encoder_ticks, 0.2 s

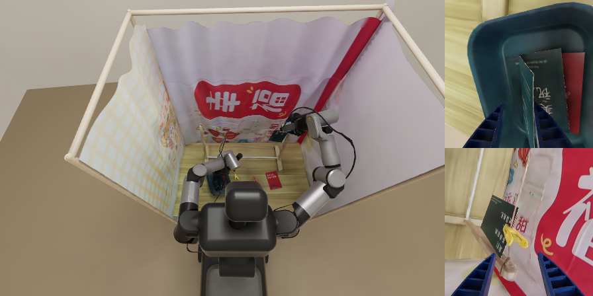R joints -95 -76 49 -63 84 -89 -3, 541 -330 503, 45 23 -86, 83 25 50, 50. L joints -82 19 -87 -58 76 89 20, 395 107 91, -3 37 -93, 16 -91 -37, 32. Camera -108 45 1456, 47 1 -88, -1 -100 -2
962,1183,2608,1332,3007,1031,2011,50,1117,2263,1056,1385,2909,3056,2271,32

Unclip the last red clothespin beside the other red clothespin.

962,1183,2608,1332,3007,1031,2011,50,1117,2263,1056,1385,2909,3056,2271,46
